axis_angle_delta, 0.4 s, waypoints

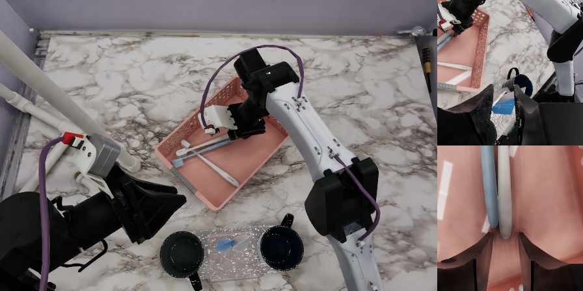R 457 -50 20, -12 42 -90, 92 39 6, 31. L 237 76 286, 60 -76 -26, -53 -62 57, 24. Camera 148 0 756, 34 1 -94, 2 -100 0

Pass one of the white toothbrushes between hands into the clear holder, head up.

right position: -0.1 0.3 0.1; rotation: -0.16 -0.51 0.85 0.6; gripper: 3.1
left position: 0.0 0.0 0.0; gripper: 2.4
